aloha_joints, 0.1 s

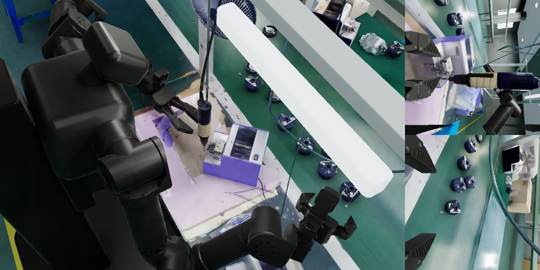R joints 2 -24 -34 -120 9 57 68, 489 -440 159, 75 32 -57, 40 -92 0, 108. L joints -40 72 -93 -118 40 -26 -6, 290 26 120, 33 -92 -19, -94 -34 0, 39. Camera -82 -717 1238, 28 51 -82, 88 -48 0
[-0.696, 1.258, -1.629, -2.063, 0.696, -0.447, -0.101, 0.37, 0.028, -0.418, -0.592, -2.094, 0.165, 0.991, 1.194, 1.00]

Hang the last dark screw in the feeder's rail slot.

[-0.691, 1.279, -1.632, -2.064, 0.694, -0.467, -0.112, 0.41, 0.028, -0.418, -0.592, -2.094, 0.165, 0.991, 1.194, 1.00]
